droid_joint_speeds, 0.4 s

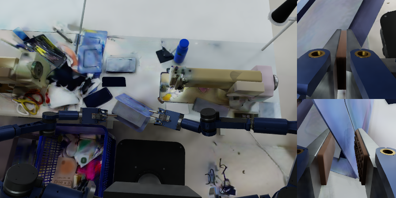R joints -18 51 -109 31 19 38, 359 13 83, 29 76 -59, 96 -22 20, 19. L joints 51 21 -106 -16 -27 -15, 350 220 20, 14 -83 -54, -97 0 -26, 0. Camera 144 20 1174, 26 1 -97, 5 -100 0

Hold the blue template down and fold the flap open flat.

[0.02, -0.09, -0.01, 0.10, -0.04, 0.32, 0.77, 0.00, 0.00, 0.00, 0.00, 0.00, 0.00, 1.00]
